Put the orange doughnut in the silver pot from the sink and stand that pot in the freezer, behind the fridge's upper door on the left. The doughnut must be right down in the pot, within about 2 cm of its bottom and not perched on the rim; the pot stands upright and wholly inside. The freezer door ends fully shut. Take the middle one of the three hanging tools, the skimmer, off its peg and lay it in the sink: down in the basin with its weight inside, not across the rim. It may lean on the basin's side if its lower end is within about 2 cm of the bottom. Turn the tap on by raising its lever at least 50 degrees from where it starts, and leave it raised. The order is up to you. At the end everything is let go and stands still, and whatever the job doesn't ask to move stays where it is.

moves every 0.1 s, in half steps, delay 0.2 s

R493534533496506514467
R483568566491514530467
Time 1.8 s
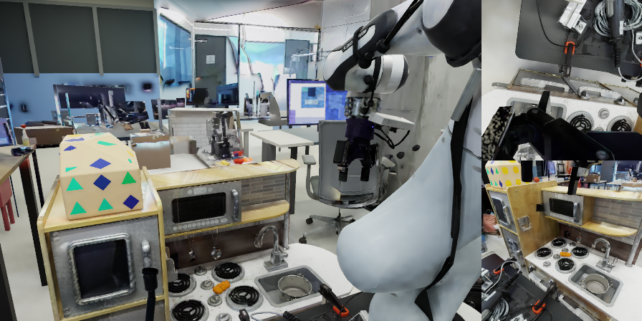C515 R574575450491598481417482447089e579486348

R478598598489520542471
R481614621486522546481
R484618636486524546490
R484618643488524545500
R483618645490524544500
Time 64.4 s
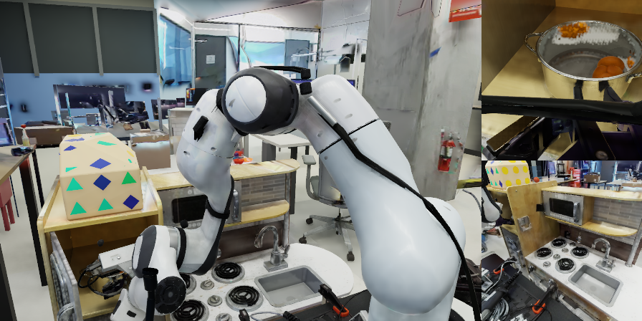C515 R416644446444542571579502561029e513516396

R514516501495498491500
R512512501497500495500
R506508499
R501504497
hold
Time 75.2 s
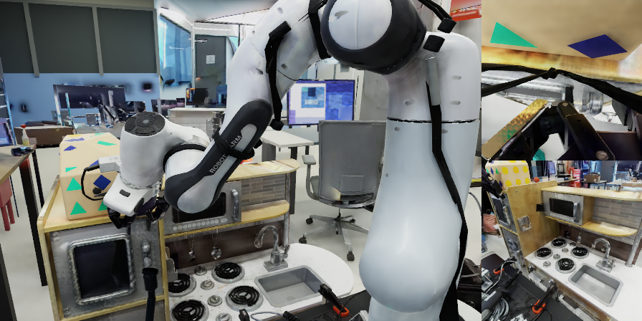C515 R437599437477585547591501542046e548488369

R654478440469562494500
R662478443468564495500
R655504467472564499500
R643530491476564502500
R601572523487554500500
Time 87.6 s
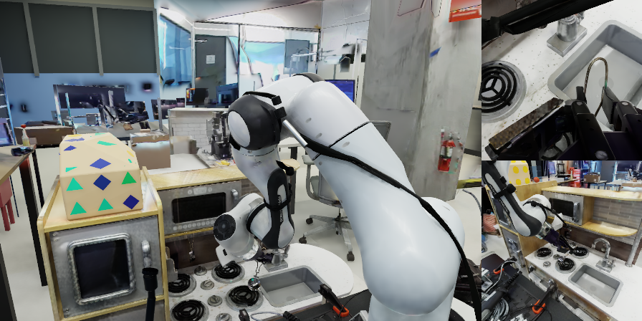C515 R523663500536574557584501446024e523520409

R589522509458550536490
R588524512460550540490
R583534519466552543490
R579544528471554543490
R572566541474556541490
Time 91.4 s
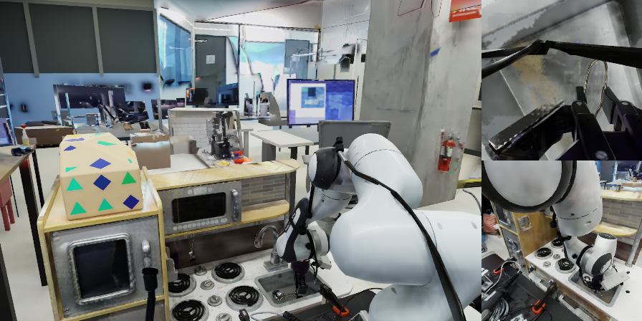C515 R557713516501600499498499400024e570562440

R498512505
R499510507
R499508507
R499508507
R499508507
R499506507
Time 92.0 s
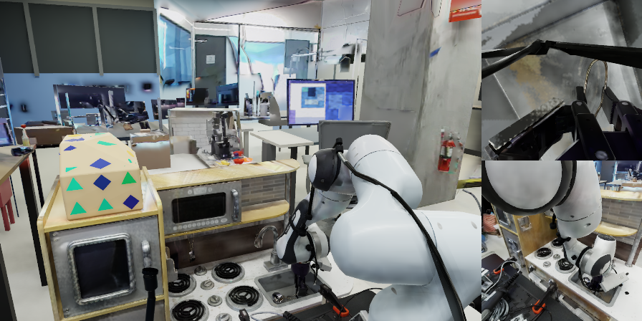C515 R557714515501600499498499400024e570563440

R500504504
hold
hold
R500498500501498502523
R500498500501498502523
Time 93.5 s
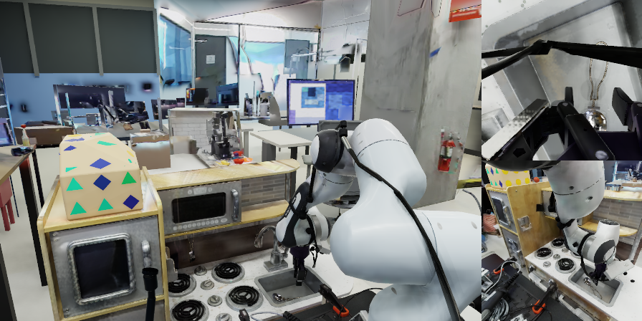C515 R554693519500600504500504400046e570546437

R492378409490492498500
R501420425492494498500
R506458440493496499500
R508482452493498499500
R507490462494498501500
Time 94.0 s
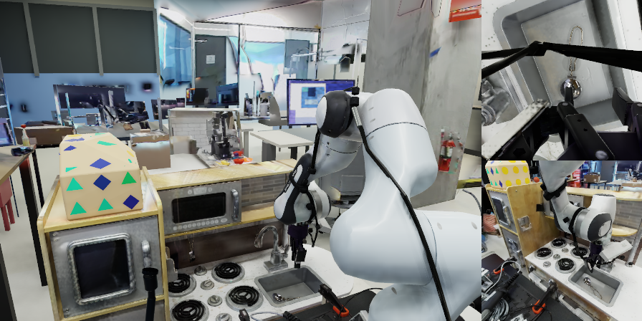C515 R551673511500600503505503400046e570527430

R505488470
R504486478
R504484486
R502488492
R501494497
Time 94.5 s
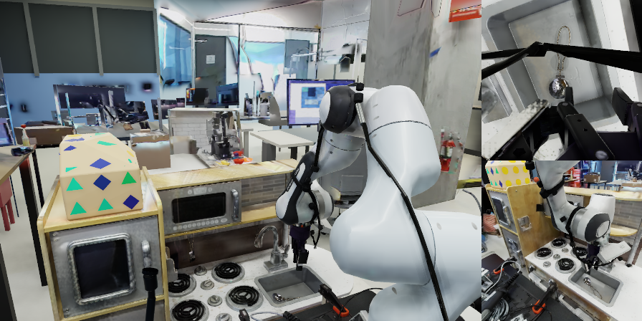C515 R552673507499600500505500400046e571524428

hold
R501504502
R502506504
R502506504
R502506504
R502506504
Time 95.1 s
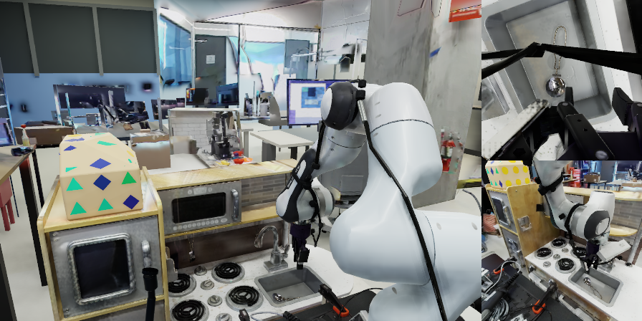C515 R552671506500600500506500400046e572523427

R500506504
R500506504
R500504504
R500504504
R500504504
R500504504
R500504504
R499502507
R499500507
R498500505
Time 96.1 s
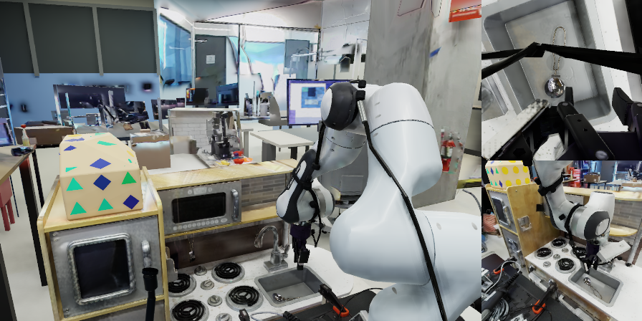C515 R552672506500600500506500400046e572523428

hold
hold
hold
hold
hold
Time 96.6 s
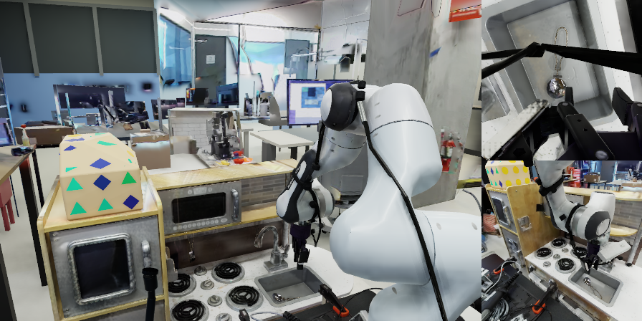C515 R552672506500600500506500400046e572523428

done
